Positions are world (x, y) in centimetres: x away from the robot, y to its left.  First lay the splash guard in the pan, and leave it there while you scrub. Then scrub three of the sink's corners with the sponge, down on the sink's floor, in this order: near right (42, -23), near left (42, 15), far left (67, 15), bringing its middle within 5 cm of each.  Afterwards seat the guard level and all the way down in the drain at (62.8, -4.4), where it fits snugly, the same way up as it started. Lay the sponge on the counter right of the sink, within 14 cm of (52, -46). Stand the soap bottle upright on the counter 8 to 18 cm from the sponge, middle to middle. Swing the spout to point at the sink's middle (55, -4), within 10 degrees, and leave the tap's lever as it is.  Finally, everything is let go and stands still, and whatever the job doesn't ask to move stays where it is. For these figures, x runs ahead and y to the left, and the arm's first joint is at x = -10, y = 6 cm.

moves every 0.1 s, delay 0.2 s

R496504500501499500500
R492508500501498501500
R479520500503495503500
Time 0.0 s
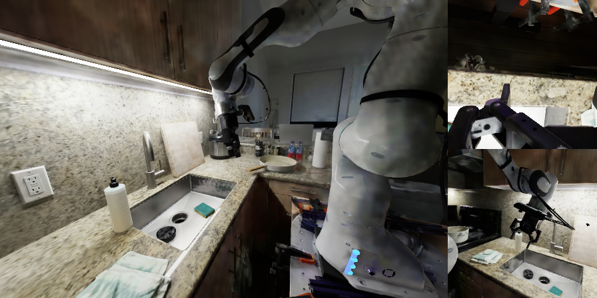C514 R512541380517591463466470411087e587433335

R467532499504492504500
R453546498506489505500
R444556496506487506500
R438562496507485507500
R435564497507485507500
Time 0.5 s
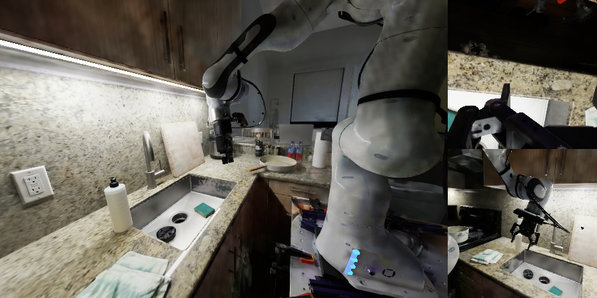C514 R503550380516594469474474407087e579433337

R434564499507485507500
R432562501507485507500
R431562502507484507500
R430562502507484508500
R430563502507484508500
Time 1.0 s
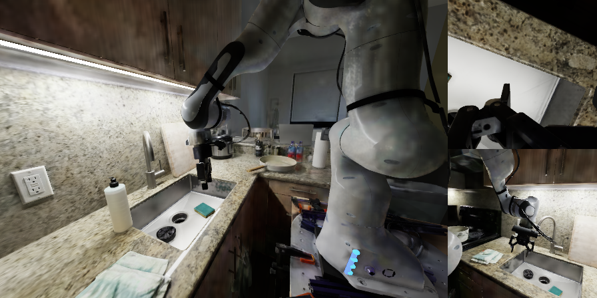C514 R481573378512598483495483402087e558438343

R430564502507485508500
R433561502506486507500
R437557503506486506500
R445548504506488505500
R453541505506489505500
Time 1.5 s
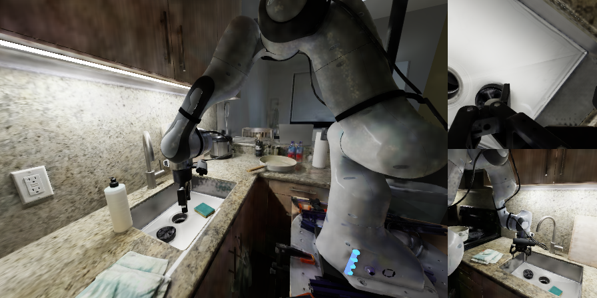C514 R458595377505600493514493401087e536451346

R464529505505492504500
R473520505503493503500
R483510504502495502500
R489504504502497501500
R493500503
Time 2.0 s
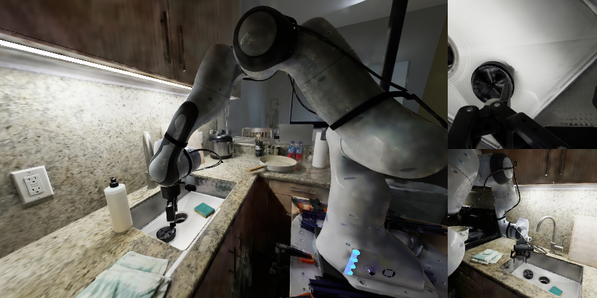C514 R445608377501600499524498403087e524462347

R494499503
R496500502
R496500502
R497501502
R498501501
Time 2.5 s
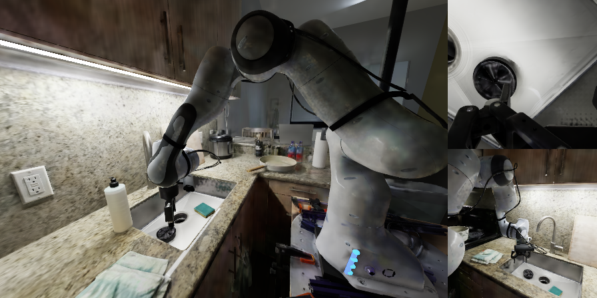C514 R444608378501600499525499403087e523463347

R499501501
hold
hold
hold
hold
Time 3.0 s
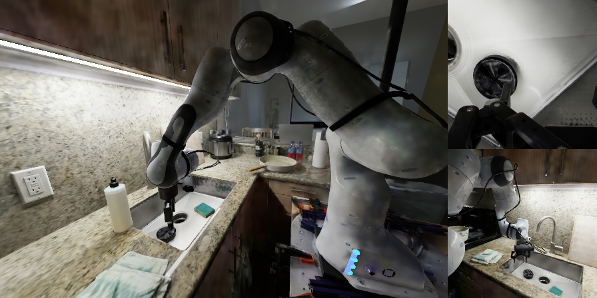C514 R443609378501600500526500404087e523464347

hold
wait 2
R497505502500500500460
R493510504500500500460
R482525510499500500460
R472538515499500500460
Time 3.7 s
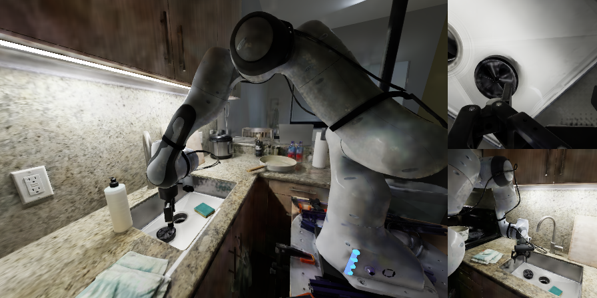C514 R443609378500600500526500404085e523464347

R464550519499500500461
R460557522499500500471
R467558518498500500481
R475556514498500500491
R485546508
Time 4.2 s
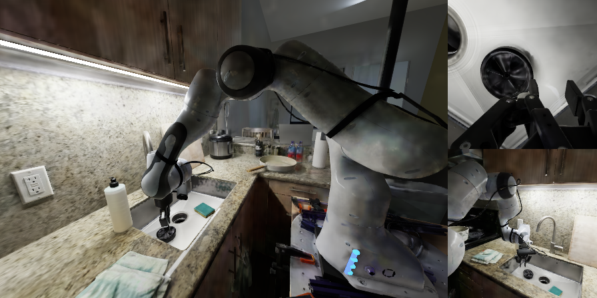C514 R435620382500600502526502404035e516476350

R490536504
R492525502
R493518501497501501500
R494510501497501501500
R496505500497501501500
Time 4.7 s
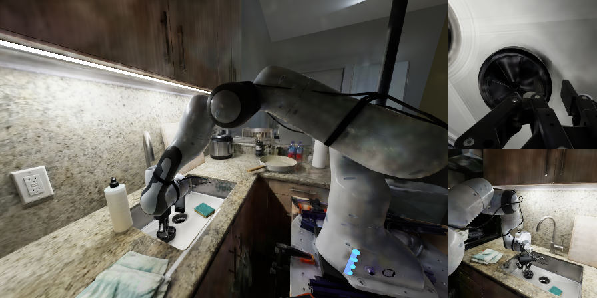C514 R430637386501600502527502404025e509492352

R497502500497501501500
R498501499497501501500
R499500499497501501500
R499501499497501501500
R500501499497501501500
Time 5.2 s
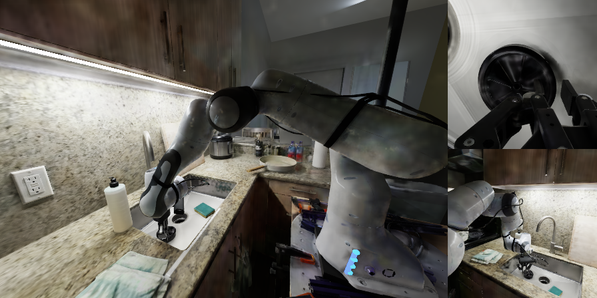C514 R429639386501600503527502404025e509495352

hold
hold
hold
R499500498
hold
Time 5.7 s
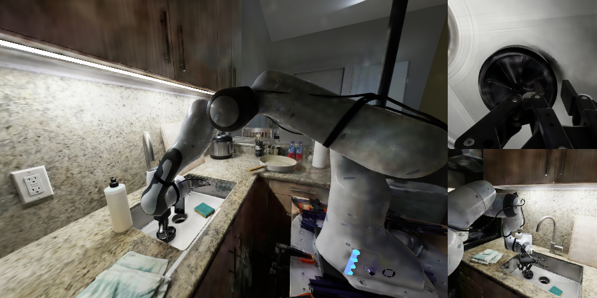C514 R429639386500600500526500403025e509495354

hold
hold
hold
hold
R500500500500500499474
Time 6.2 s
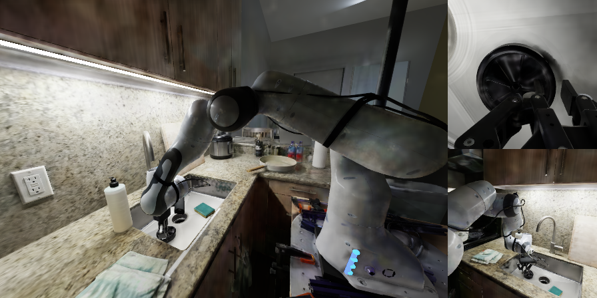C514 R429639386500600500526500403025e509495354

R500500500500500499474
R501500500500500499476
R501500500500500499487
R502500500500500499492
R502500500500500499492
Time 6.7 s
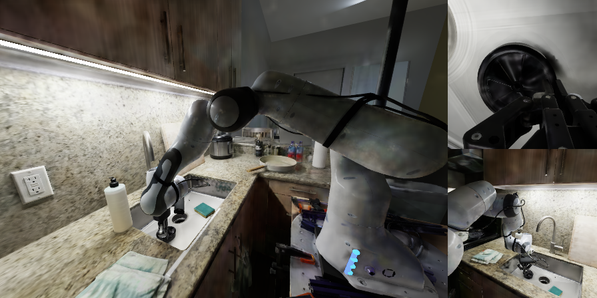C514 R428639386499600500526500403008e509495354

R502500500500500499492
hold
hold
hold
hold
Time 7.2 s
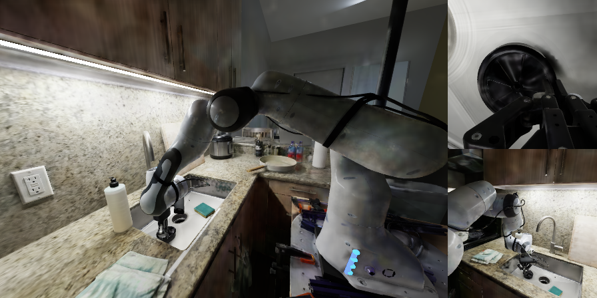C514 R429639386500600499526499403007e509495354

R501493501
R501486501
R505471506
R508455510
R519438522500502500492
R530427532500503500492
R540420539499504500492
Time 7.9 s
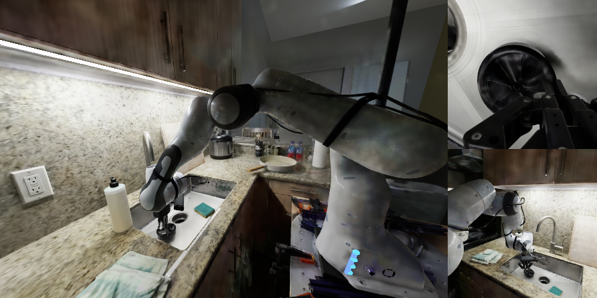C514 R428634388500600500526500403007e511492355

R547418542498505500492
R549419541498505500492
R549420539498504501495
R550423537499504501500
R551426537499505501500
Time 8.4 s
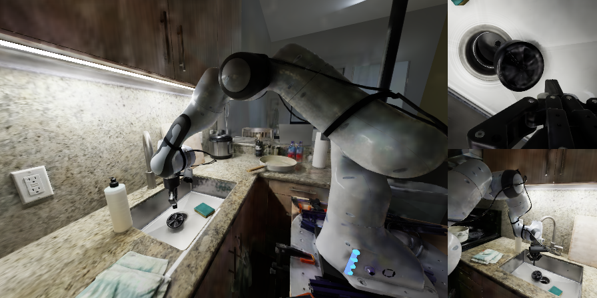C514 R437612404501600501521501402000e519475358

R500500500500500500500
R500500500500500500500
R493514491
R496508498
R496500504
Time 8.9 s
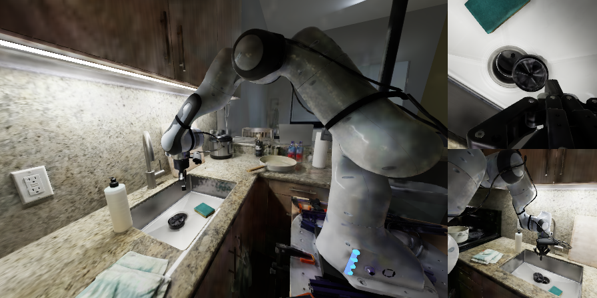C514 R447594415502600500517500402000e528463359

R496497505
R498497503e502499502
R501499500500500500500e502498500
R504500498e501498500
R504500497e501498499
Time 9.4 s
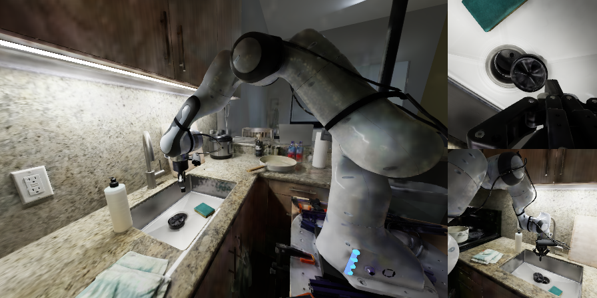C514 R446595415501600500518500402000e527464359

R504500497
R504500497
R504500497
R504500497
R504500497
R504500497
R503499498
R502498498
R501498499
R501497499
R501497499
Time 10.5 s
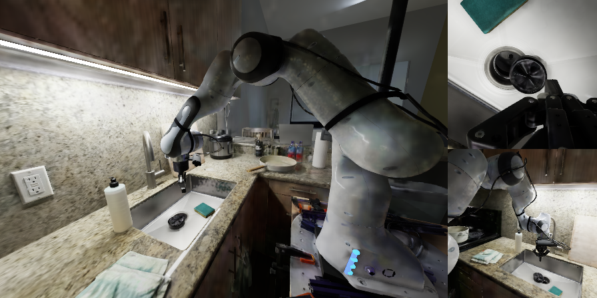C514 R447596415502600500517500402000e527464359

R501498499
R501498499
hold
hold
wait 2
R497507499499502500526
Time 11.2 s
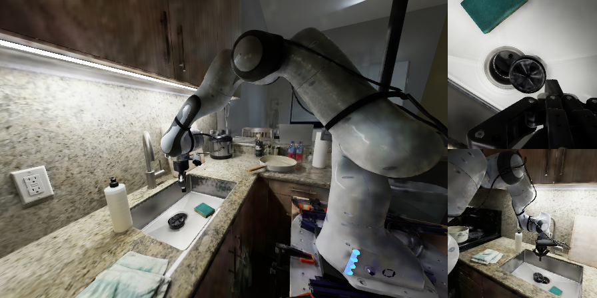C514 R447595415502600500518500402000e528464359

R494513498498503500526
R486530495497507501524
R477547492495511502514
R467563491494514503500
R460574493494516504500
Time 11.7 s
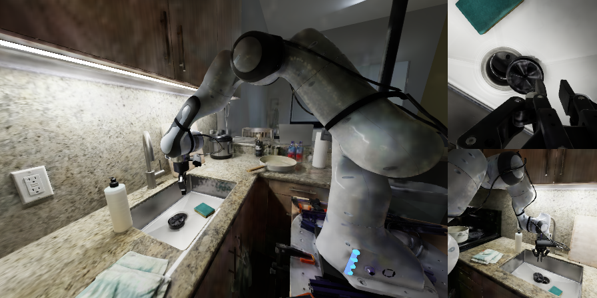C514 R447596414502600499517498401021e527464359

R456578496494517505500
R455578498494518506500
R461572500495515505500
R467566503496512505500
R475554505498509504500
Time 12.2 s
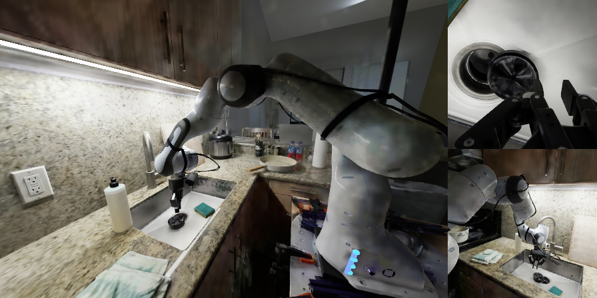C514 R438620407499599490500490401026e518481363

R479545506499507504500
R483535506499505503500
R485528505499505503500
R487520505499505503500
R488515505499505503500
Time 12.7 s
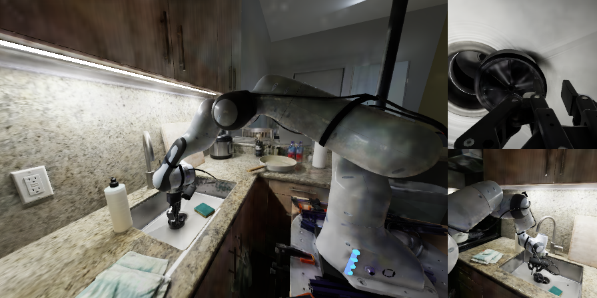C514 R434636406498599488496488401026e513496365

R490511505499505503500
R491509505499505503500
R492509505499505503500
R492509505499504503500
R493509504500504502500
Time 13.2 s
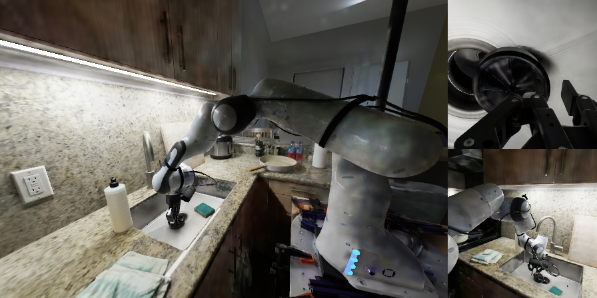C514 R433638406497599488495487401026e513499366

R495508503
R497505501
R498501500
hold
hold
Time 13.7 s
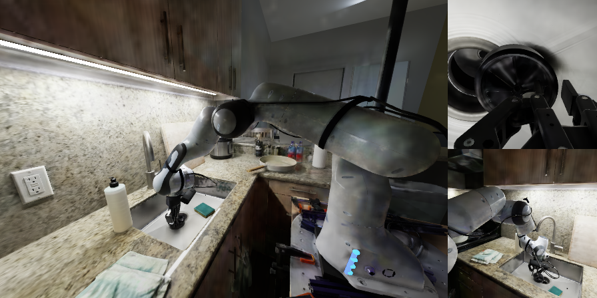C514 R431640407495599487491487401026e513502367

hold
hold
R501499499500499500474
R501499499500499500474
R501499499500499500476
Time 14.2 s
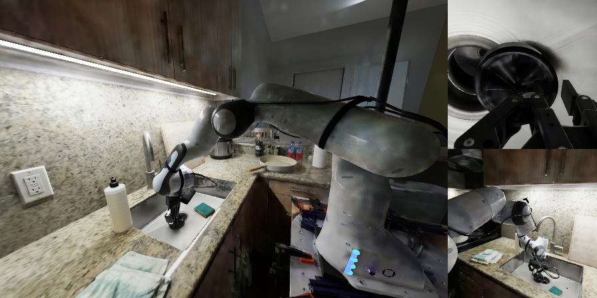C514 R430640407494599487491487401025e513502367

R501499500500499500486
R502499500500499500492
R502499500500499500492
R502499500500499500492
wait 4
R502492500
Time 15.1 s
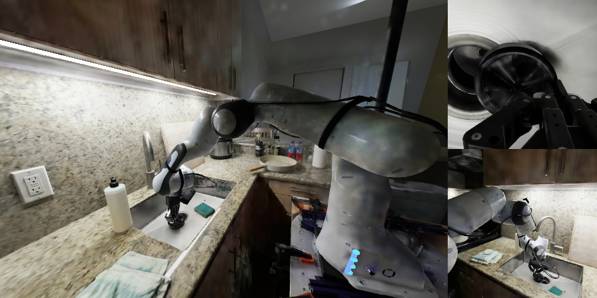C514 R430640407494599487492487401008e513502367

R502485500
R505468502
R509453505500501499492
R520434510500502499492
R531421514500503498492
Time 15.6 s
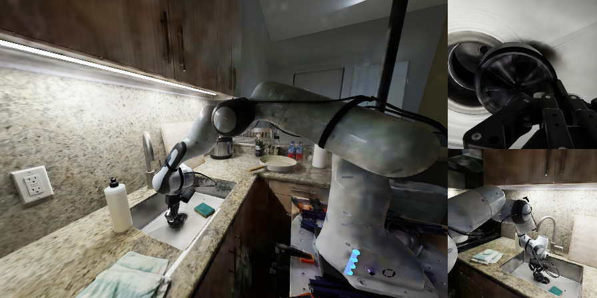C514 R430638407494599487492487401008e513500367

R541412516499504497492
R546407516498504497492
R550407515498505497492
R552409515498505497492
R558417518498507496492
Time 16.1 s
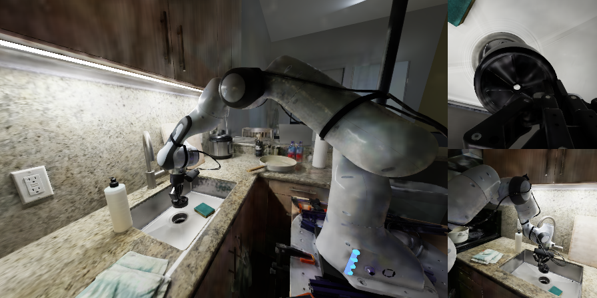C514 R437610416492599490488489401008e521478366

R562424521498508496492
R572438529499511496492
R578448535499513496492
R585464540499516496492
R587476543499517496492
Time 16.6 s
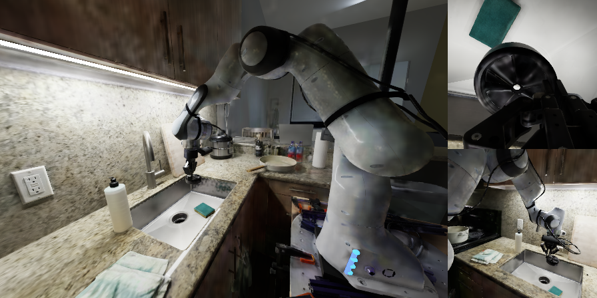C514 R456583428492599490478489403008e536458364

R587485545500518496492
R585490545500519497492
R582492546500519497492
R580491547500519498492
R578491549501519498492
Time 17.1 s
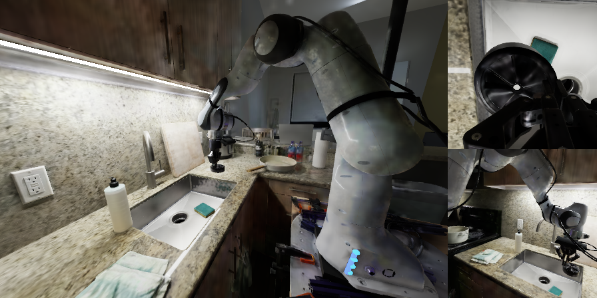C514 R488576447494600492457490410008e548451365

R577491550501519498492
R576491550500519499492
R575492551500519499492
R574493553500520499492
R573494556500519499492
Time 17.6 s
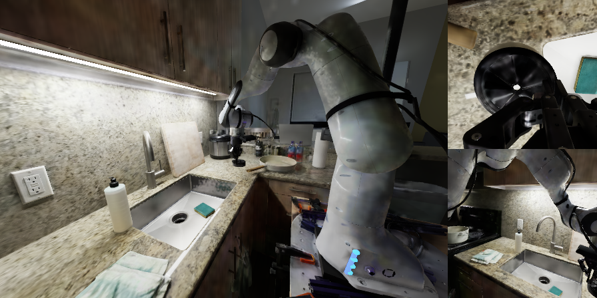C514 R521575466496600496437494423008e555450371

R571496559499519498492
R571497561499519498492
R571498563499519498492
R571498564499519498492
R572498565500520498492
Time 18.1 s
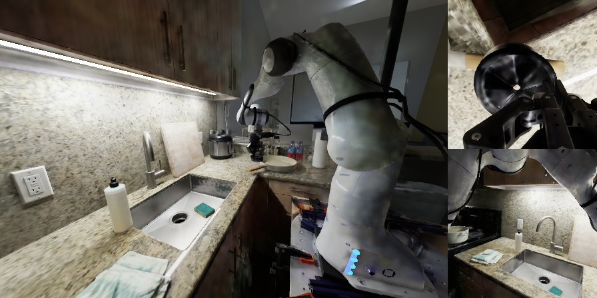C514 R552573485497600498420496440008e561453379

R572499566500520498492
R567499564499520498492
R563500562499519498492
R550511554499516498492
R538521546499513498492
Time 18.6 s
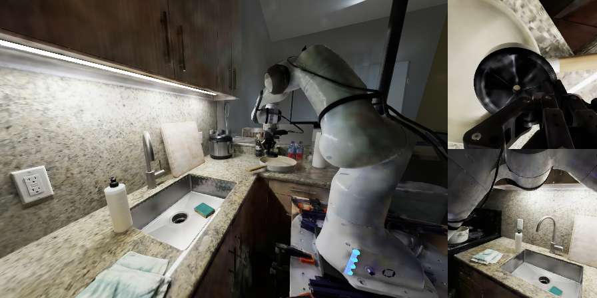C514 R583572505498600500408499460008e568464392

R520536534499509499492
R506546525499506499492
R496549517499504500492
R492548515500503500492
R492538514
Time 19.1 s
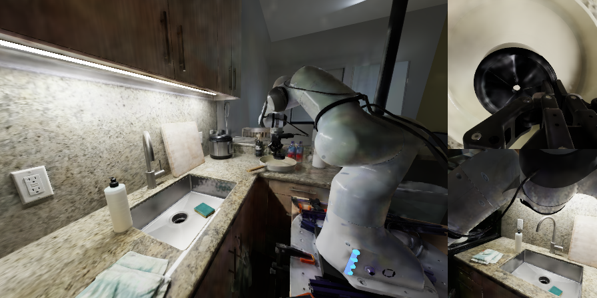C514 R598579515500600500404500471008e574477403

R493529513
R493520513501503500492
R493514512501503501492
R493508512501503501492
R494504512501503501492
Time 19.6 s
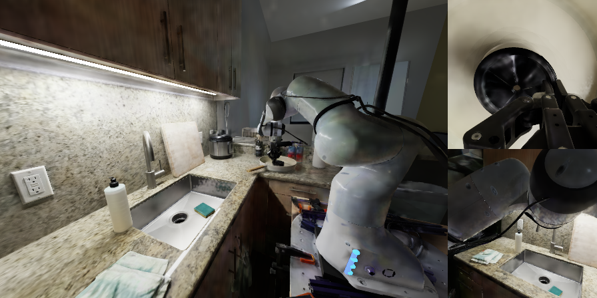C514 R598595516501600499404500472008e573486407

R494501512501503501492
R493500511
R493500510
R493501509
R494501507
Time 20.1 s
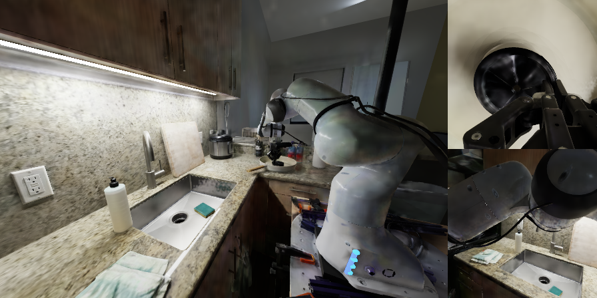C514 R598597517501600499404501472008e574488407

R496501504
R498500501
hold
R500499498
R500499498
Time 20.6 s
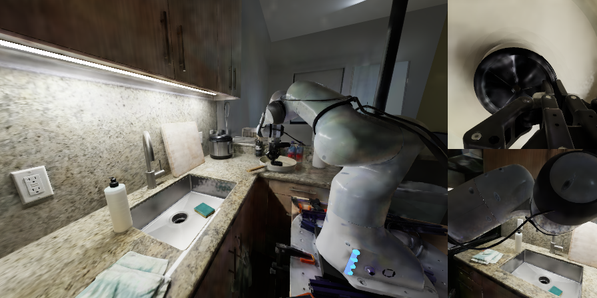C514 R596597519500600500403500474008e574490408

hold
hold
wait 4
R499494499500499500540
R499489499500499500540
R499478499500499500540
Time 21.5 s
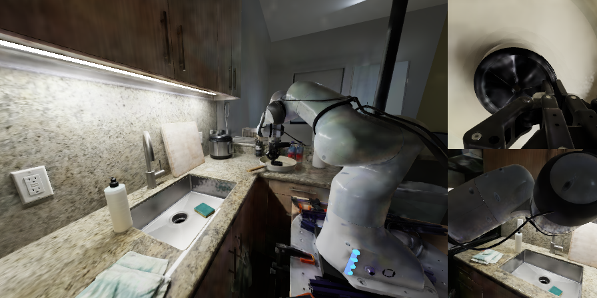C514 R596597519500600499403500474008e574490408

R500467498500499500540
R499453496500499499540
R498443494500499499540
R487450485499497498540
R476461477497496497532
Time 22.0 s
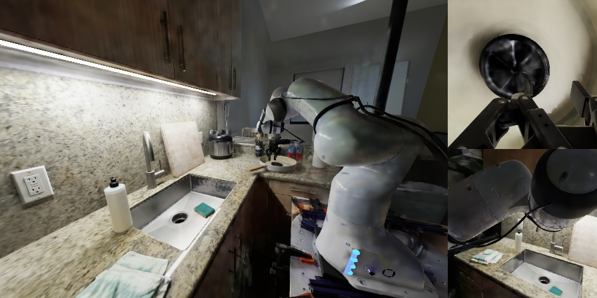C514 R595589520498600501403499474051e574487407

R456482464496493495522
R441498454495491494513
R430508447495490493500
R426511444496489493500
R426510443497489493500
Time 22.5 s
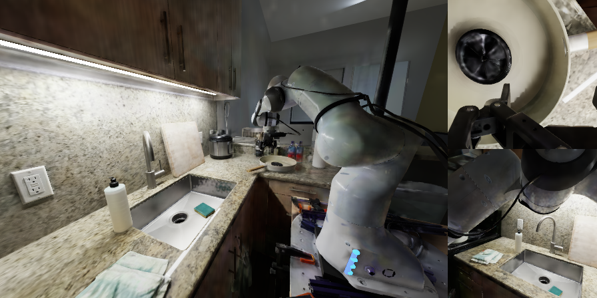C514 R584578516498600498405498468087e569478402

R428509443498488493500
R430507444498488494500
R430507446498488494500
R429507447498489495500
R429508449499489495500
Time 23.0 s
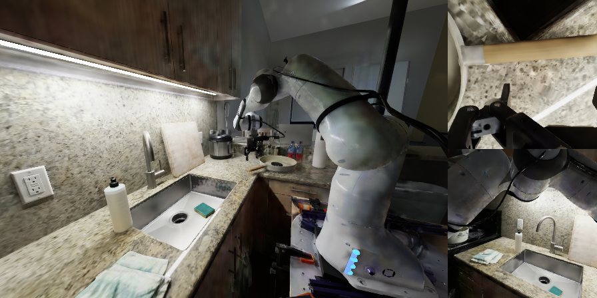C514 R551583497505599491411500454087e554470392

R428509450499488495500
R428509451499488495500
R428509453499488495500
R429508454499488495500
R430510455498488494500
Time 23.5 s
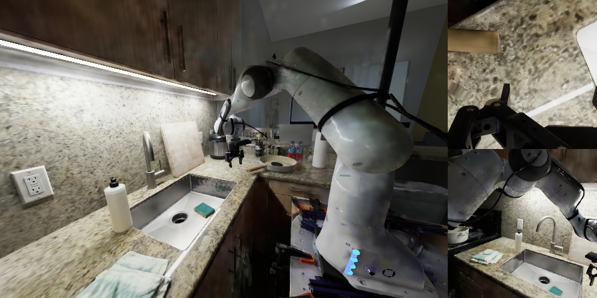C514 R517588476511599487420501440087e542469382

R430513456498488494500
R430521461498489494500
R431530465498490494500
R438539471499491494500
R444545477500492494500
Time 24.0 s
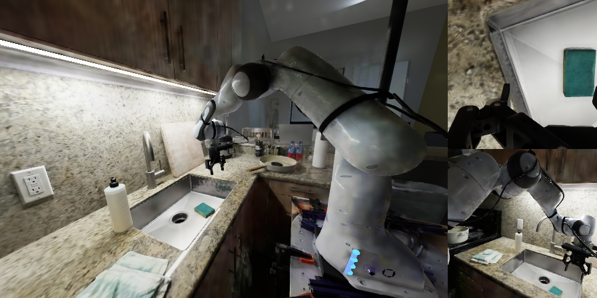C514 R486592457516598484430500428087e532472376

R456545485501494494500
R465541490501495495500
R477531497502496496500
R485522501502497496500
R492512505502498497500
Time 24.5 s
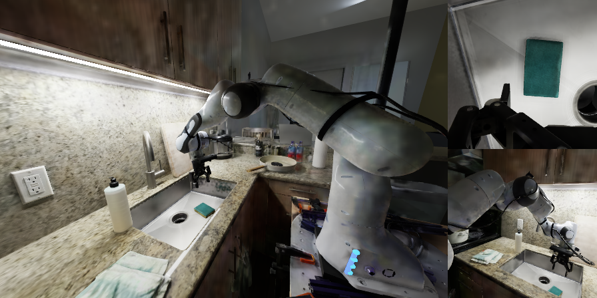C514 R468605445520596483436500423087e523484375

R497505506502499497500
R499502506502499497500
R501501505502499497500
R503502505502500498500
R504503505502500498500
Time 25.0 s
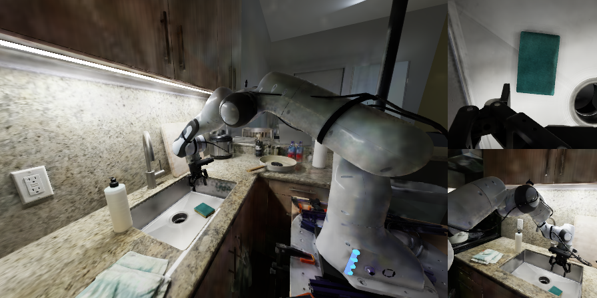C514 R463610444521596483438500422087e521491376

R503503504
R502502503
R501501502
hold
hold
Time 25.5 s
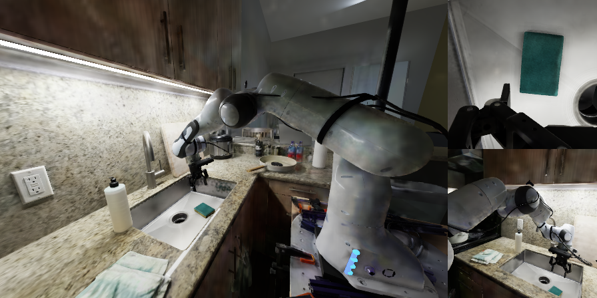C514 R464611445523596484438502422087e521492376

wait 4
R500507499
R501514498500501500500
R502534496500503500500
R502552495501505500500
R500563495501505501500
R497567495500504502500
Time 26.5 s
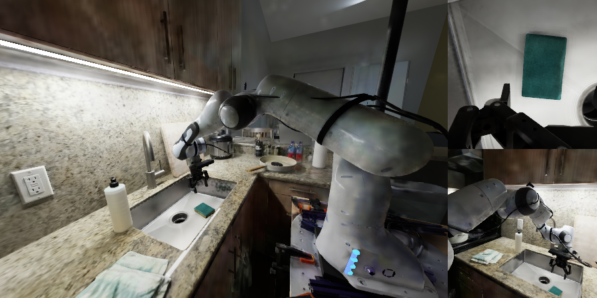C514 R465615445524596485437503422087e520494376

R493561497500503503500
R491553500499502503500
R490541501499502504500
R489531502499502504500
R490523501499502504500
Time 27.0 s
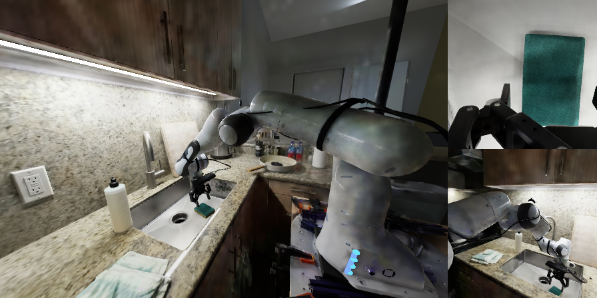C514 R468636443526595485435506424087e519507378

R492517499499502504500
R492511498499502504500
R492507498499501504500
R492504498499501503500
R493503499499501503500
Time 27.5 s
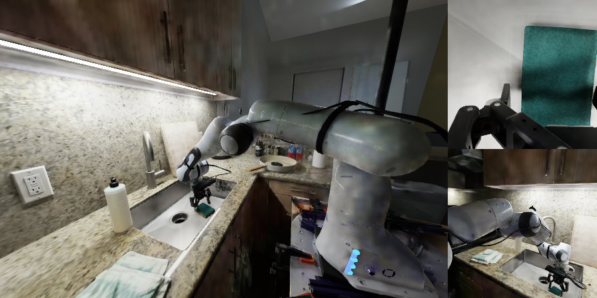C514 R467644443526596485435505424087e519515379

R494503498499502503500
R495503498499502503500
R495503498499501503500
R497502499
R498501499
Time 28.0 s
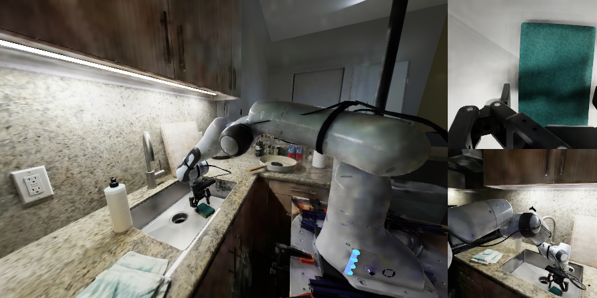C514 R466644443524596485434505425087e519515379

hold
hold
hold
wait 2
R501500500500499500460
R501500500500500500460
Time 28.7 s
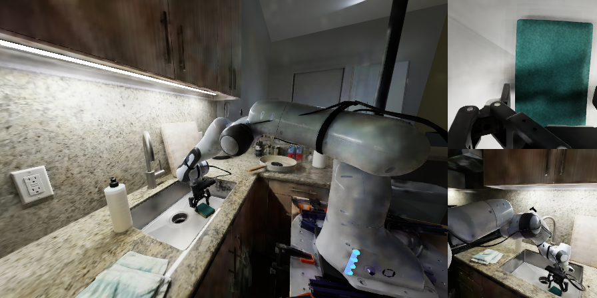C514 R465645443522596484433503425087e519515379

R501500500500500500460
R501500500500500500460
R502500500500500499460
R502500500500500499460
R502500500500500499460
